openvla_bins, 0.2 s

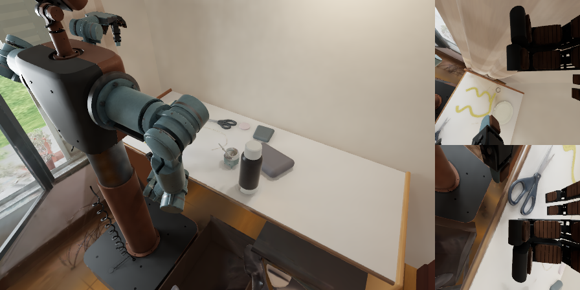R -258 80 1276, 4 68 73, -57 62 -54, 93, tips -76 -59 118, -100 -163 117, -78 -179 112, -14 -82 62, 5 -92 53. L -518 -545 1252, -3 76 65, -25 -64 73, 147, tips -81 47 121, -118 210 87, -92 222 82, -12 82 61, 8 92 53. Camera 928, 0 -75 -67

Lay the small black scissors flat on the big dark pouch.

128 129 129 128 128 128 132 128 125 126 133 136 129 132 135 130 128 128 128 128 128 128 128 128 128 128 128 128 254 128 128 128 128 128 128 128 128 128 128 128 128 128 128 128
